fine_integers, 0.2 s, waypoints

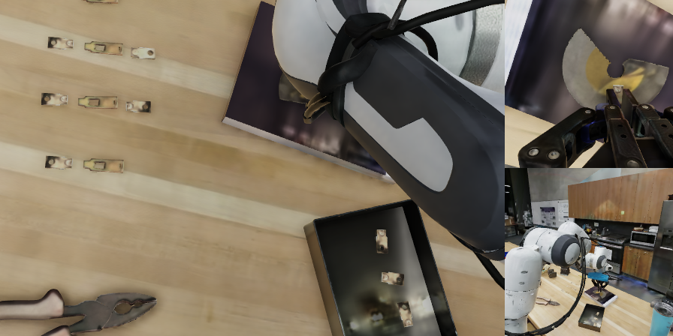R 606 -72 34, 1 -2 -100, -9 100 -2, 11. Camera 297 206 695, 27 -27 -92, -7 -96 26
60600,-7228,3446,-1380,31317,-302,1121

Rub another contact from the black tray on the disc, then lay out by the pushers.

60529,-5434,3044,-8691,30225,-91,0
